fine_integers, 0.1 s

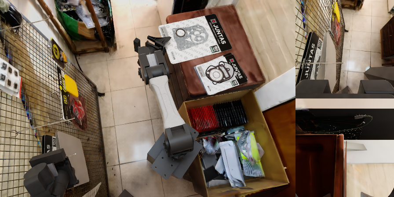R 336 -672 5, 9 -100 -2, 3 -2 100, 58. L 250 73 133, 45 -34 -82, -59 -81 1, 14. Camera 53 -116 889, 19 -26 -95, -79 -61 1
33588,-67247,482,15896,946,469,5844,24999,7283,13294,26918,-8778,8326,1379

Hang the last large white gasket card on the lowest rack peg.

33690,-67197,573,15875,953,490,5718,24993,7285,13291,26923,-8778,8314,1361
